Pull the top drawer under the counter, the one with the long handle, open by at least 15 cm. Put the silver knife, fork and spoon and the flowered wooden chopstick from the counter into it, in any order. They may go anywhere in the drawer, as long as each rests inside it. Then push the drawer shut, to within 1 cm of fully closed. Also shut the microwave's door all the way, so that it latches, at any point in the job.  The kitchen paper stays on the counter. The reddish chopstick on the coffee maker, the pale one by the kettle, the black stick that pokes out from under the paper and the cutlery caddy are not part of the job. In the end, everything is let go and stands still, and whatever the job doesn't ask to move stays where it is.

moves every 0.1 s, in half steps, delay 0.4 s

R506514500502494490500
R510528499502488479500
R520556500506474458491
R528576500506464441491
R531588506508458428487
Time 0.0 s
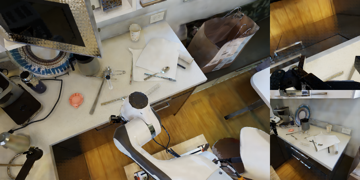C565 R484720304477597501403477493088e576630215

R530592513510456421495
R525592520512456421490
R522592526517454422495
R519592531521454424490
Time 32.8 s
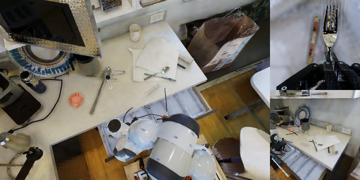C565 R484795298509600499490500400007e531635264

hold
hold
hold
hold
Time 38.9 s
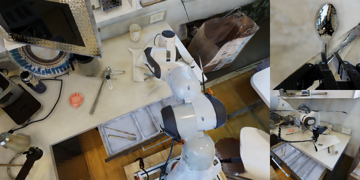C565 R542749401500600498545498411020e550640290

R501518510506500500481
R503516509506500500481
R503514509504500499484
R503512509504500499494
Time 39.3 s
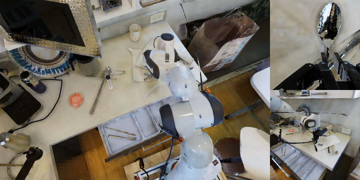C565 R542754402500600498545498411020e549642292

R503512509503500500494
R503510509503500500495
R501490507
R500470503
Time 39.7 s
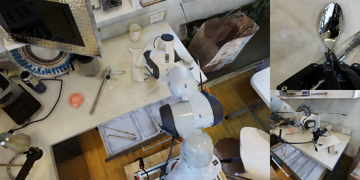C565 R542755402500600498545498411006e549642292

R489452486504502499495
R479436467506504497495
R474436456504506496495
R474446444503508494495
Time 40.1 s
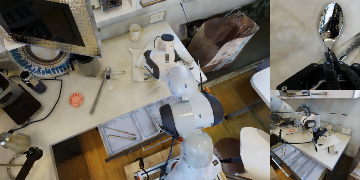C565 R542754402500600499545499411006e549641292

R485464453503508494495
R498476463500506494495
R507484476500506494495
R510486485502506493495
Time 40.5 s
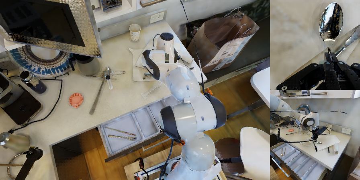C565 R539749401499600501545501411006e550639289

R511486489502506493495
R510486490502504493495
R506486492
R503488492
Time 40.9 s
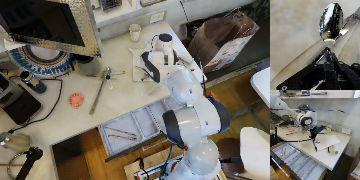C565 R536747397498600501544501410006e551637285

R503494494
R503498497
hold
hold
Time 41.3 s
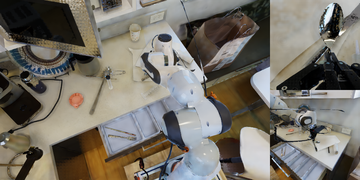C565 R537746396501600501542501409006e551636284

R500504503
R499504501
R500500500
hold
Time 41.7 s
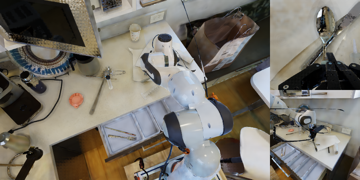C565 R538745395501600502542501409000e551635283

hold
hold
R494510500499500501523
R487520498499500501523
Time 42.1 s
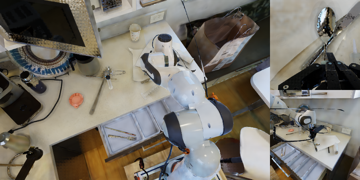C565 R538745395501600502542501409001e551635283

R480536497497500503520
R475548500497500503511
R476552504
R480552508
R483544511
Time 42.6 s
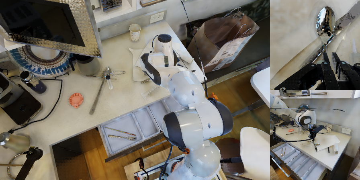C565 R537746395501600501542500409018e551635283

R486536511500502506500
R486526511500504506500
R486522511501504507500
R486518511501502507500
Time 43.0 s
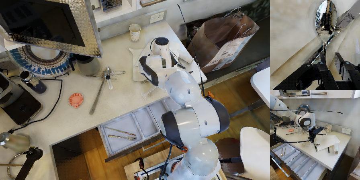C565 R536752394503600500543498410024e550637285

R484516510501502507500
R484514510501502507477
R484514510501502507477
R486512511501502507480
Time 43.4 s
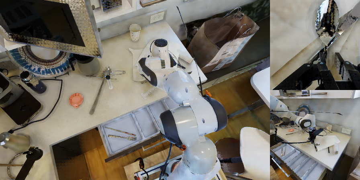C565 R536754394504600499543498410024e549638286

R487512510500502508490
R489510508500502506494
R493510507499500504494
R493490504500500503494
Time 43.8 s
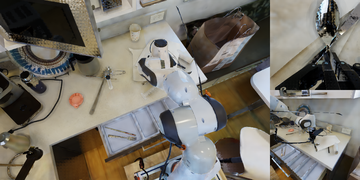C565 R536755394503600500543498410009e549638287

R494470503
R483452486501500501494
R474432470503504500494
R471432459503506500494
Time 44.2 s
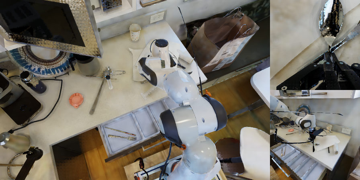C565 R535755394501600500541500409007e549638287

R474436450501508499494
R489452452501506496494
R503466460500504494494
R513474468500502494494
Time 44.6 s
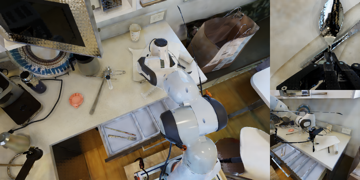C565 R531752395499600501541502409007e549637286

R516478476500502494494
R516478479500502494494
R516476482500502494494
R513476485
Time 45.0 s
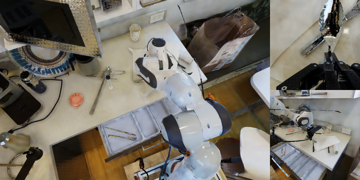C565 R527748391497600502539503408007e550635282

R509482486
R506490489
R503498494
R503504500
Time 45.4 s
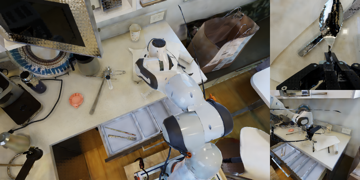C565 R528747390499600502538503408007e551634281

R501506504
R500504506
R500504506
R500504506
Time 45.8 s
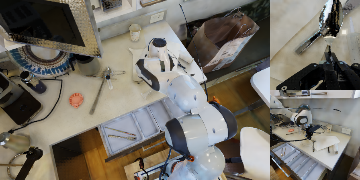C565 R529745388499600502538502407007e552633278

R500504506
R500504506
R498502507
R498502507
R498500507
R498500507
R497498506
R499498504
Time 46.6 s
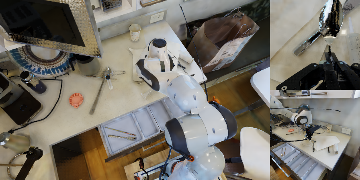C565 R529745388500600502538502407007e552633278

hold
hold
hold
hold
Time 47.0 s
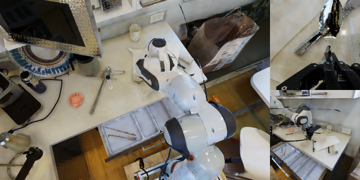C565 R529745388500600502538502407007e552633279

R488494481501502499494
R474488464504504499494
R444476428509510497494
R422464394513514496494
R406458363517516497494
R400456343520518500494
R405466330521518505494
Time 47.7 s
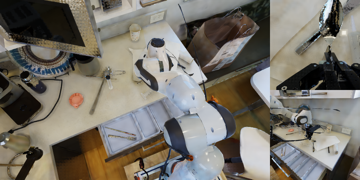C565 R527745388501600503537502407007e552632278

R413476325520518506494
R423492324518518507494
R429504324518516510494
R437518324517514512494
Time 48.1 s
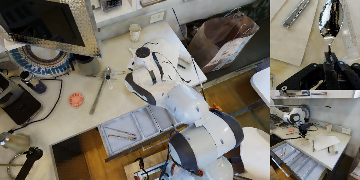C565 R512741372506600508530506405007e554628267

R444530325515514513494
R450542328514512514494
R453550331514512514494
R460568355511510514494
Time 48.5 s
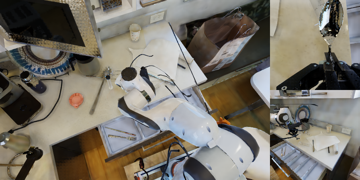C565 R498740349506599514521512403007e561625254

R464584376510508513494
R473604415508506509494
R477620442506504506494
R478634466
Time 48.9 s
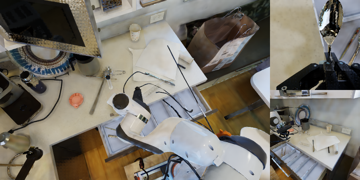C565 R487747324502598518515517403007e564624246

R476644481
R476644487
R472638488496502504494
R470612490494502506494
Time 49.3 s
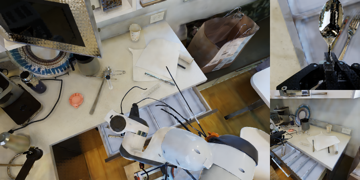C565 R483760310500598522512522403007e560625248

R472588494494502506494
R477566497496502504494
R483554497497502506494
R486538494497500506494
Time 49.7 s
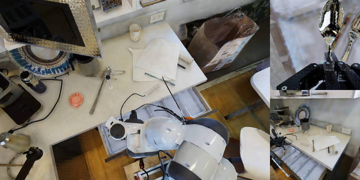C565 R481780308500597523512523403007e546629261

R487528490498500507494
R489516489
R490508487
R492502489
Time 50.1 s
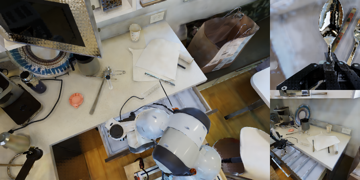C565 R479790309501598522511521403007e537634271

R492498489
R493498487
R493498487
R497498489
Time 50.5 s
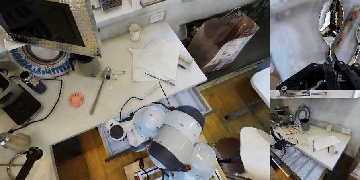C565 R479793309500598522511522403007e535636273

R502500490
R504500493
R506500494
R504498496
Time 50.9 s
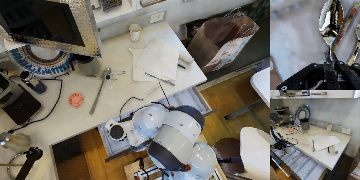C565 R478793309499598522511522403007e535636273

hold
hold
hold
hold
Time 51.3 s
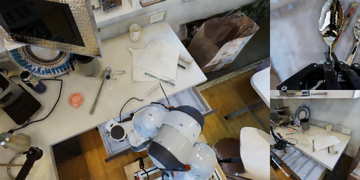C565 R478793308498598521511521403007e535636273

hold
hold
hold
hold
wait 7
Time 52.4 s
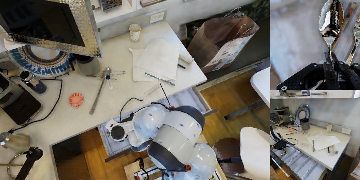C565 R478793308498598521511521403007e535636273

R500500500499500499522
R500500500499500499522
R500482500499500499521
R500464500500500497511
R504436501
